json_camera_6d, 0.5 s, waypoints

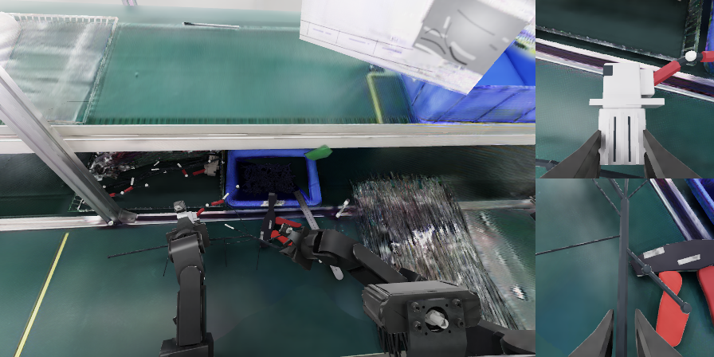R 51 212 738, -64 26 72, 35 -74 57, 18. L -231 158 735, -26 -4 96, 94 -23 25, 32. Camera 814, 6 -59 -80
{"right": {"position": [0.051, 0.212, 0.738], "rotation": [-0.686, -0.616, -0.387, 0.347, -0.744, 0.571], "gripper": 0.018}, "left": {"position": [-0.231, 0.158, 0.735], "rotation": [-0.216, -0.972, -0.096, 0.941, -0.233, 0.246], "gripper": 0.032}}

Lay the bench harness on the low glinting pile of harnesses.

{"right": {"position": [0.048, 0.212, 0.737], "rotation": [-0.683, -0.618, -0.390, 0.345, -0.743, 0.573], "gripper": 0.000}, "left": {"position": [-0.231, 0.158, 0.736], "rotation": [-0.215, -0.972, -0.097, 0.941, -0.233, 0.247], "gripper": 0.026}}
